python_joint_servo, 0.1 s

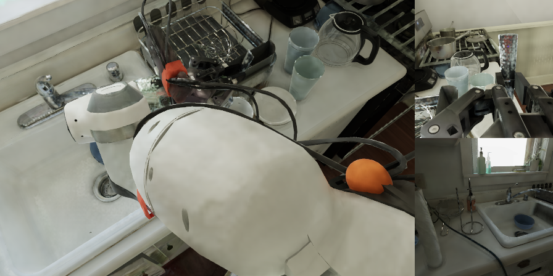R joints -3 -11 -8 -141 -76 84 -43, 316 -334 305, -40 -91 -14, -91 41 -7, 16. Camera 106 34 816, 28 -36 -89, -78 -63 0
arm.servo_j([-0.047, -0.198, -0.142, -2.461, -1.333, 1.468, -0.750])
arm.gripper.move(0.016)

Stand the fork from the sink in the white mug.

arm.servo_j([-0.081, -0.248, -0.174, -2.519, -1.446, 1.525, -0.789])
arm.gripper.move(0.000)
